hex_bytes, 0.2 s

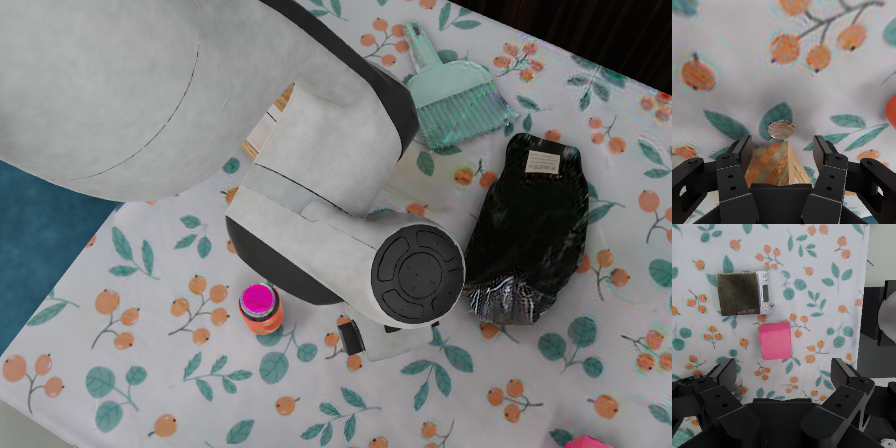R 292 479 6, -3 100 -1, -52 -3 -85, 85. L 5 756 297, -15 90 40, -94 -1 -33, 54. Camera 779, -1 91 40, 100 1 0

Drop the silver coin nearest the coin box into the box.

8008008008008008000018008008007FC8098035BA
